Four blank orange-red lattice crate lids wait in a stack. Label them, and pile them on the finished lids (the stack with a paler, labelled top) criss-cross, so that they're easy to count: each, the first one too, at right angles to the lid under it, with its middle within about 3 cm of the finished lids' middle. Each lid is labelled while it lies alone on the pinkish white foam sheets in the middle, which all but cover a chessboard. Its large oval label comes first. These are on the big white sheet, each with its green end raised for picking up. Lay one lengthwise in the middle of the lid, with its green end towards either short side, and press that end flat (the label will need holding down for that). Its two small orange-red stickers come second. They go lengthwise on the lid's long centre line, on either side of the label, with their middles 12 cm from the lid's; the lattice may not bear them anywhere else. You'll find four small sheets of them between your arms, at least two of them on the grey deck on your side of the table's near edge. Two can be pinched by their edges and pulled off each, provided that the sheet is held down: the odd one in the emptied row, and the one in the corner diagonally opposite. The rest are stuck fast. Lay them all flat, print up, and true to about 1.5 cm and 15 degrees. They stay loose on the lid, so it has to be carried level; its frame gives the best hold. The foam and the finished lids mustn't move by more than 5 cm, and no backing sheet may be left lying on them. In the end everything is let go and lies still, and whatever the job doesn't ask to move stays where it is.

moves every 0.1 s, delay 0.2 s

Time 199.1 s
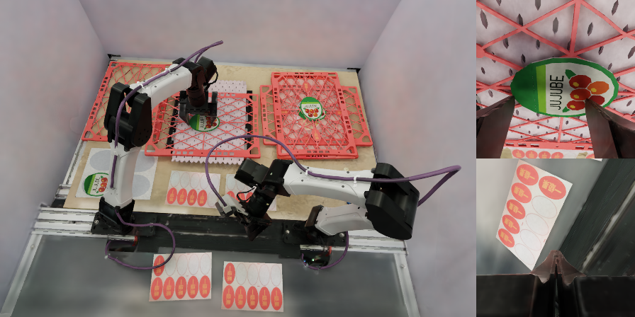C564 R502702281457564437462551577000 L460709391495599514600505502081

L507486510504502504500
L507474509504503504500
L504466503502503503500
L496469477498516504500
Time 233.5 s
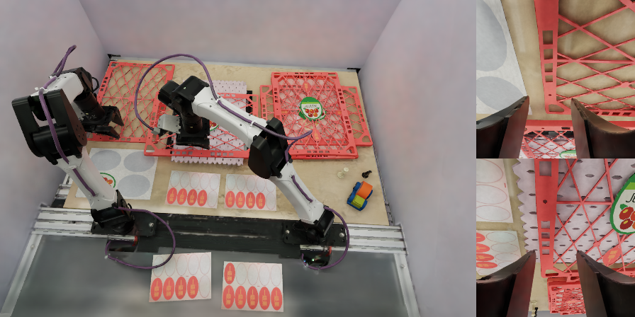C564 R466694360494600507499493600047 L387708376501600494506506600048

R502524499497503495500
R500520500498502497500
R500520500498502497500
R500519501498502497500
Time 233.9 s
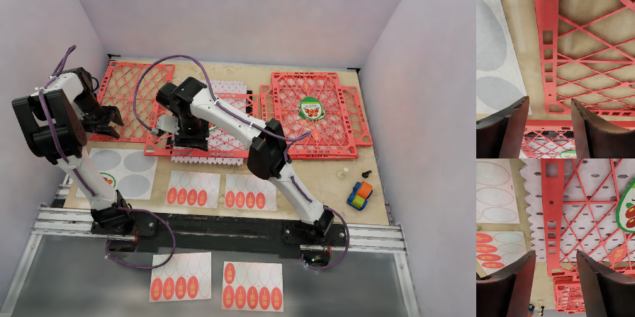C564 R467696359496600506501494600047 L387708376501600494506506600048

R498516502498502498500
R498515502
R498512502
R498505502
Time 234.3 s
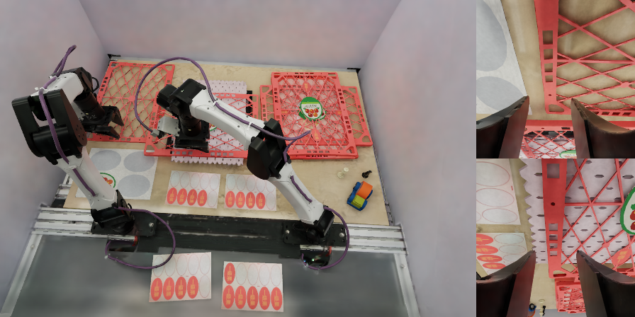C564 R467700359499600504502496600047 L387708376501600494506506600048

R498497502
R498494502
R498495501
R499496500
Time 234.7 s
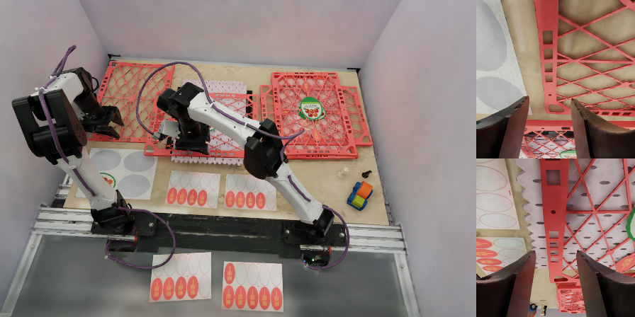C564 R467701359499600504502496600047 L387708376501600494506506600048

R500498499
R500498499
R501499498
R500499498
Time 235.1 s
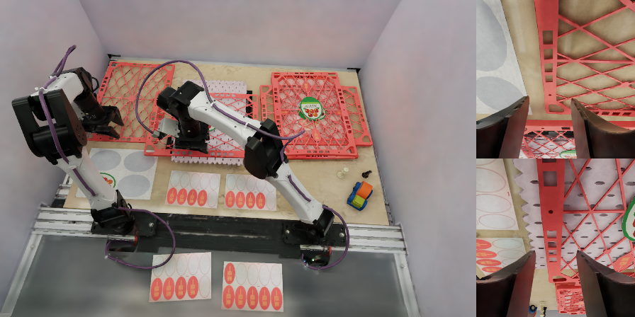C564 R467701360498600504503496600047 L387708376501600494506506600048

R500499498
R501499499
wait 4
R497511500500501499500 L499513503502500501500
R494524500 L498525506504500501500
R494531500499502498500 L500532503502500501500
R495536500499502498500 L501535498
R497532500499502498500 L502530496498501499500
R500531498498501497500 L502526493
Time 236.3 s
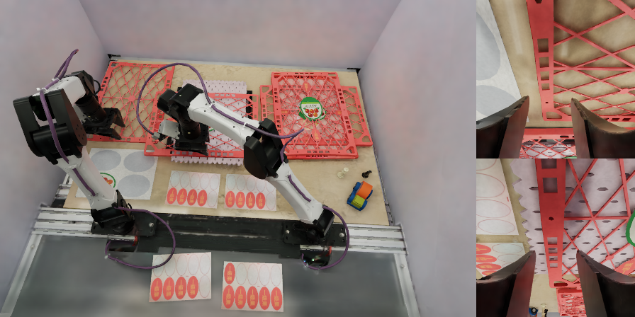C564 R466705360498600504504496600047 L386714377500600496505504600048

R500523498499501497500 L502518494
R499517499 L503514494
R499514499 L502510495
R500514499 L503509495
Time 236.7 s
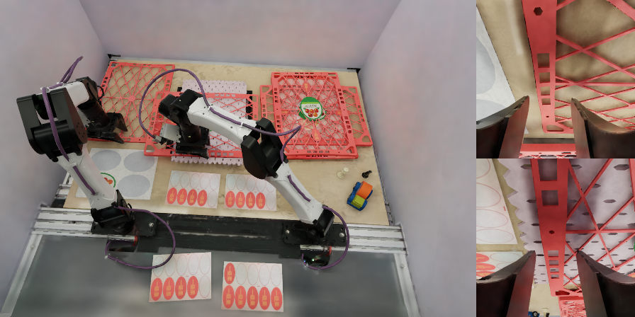C564 R466709360499600503505497600047 L387718377501600496505504600048

R501514498499500497500 L503509494497500499500
R501513498499500497500 L503509493497500499500
R502510498 L502508493497500499500
R501505499 L502505495
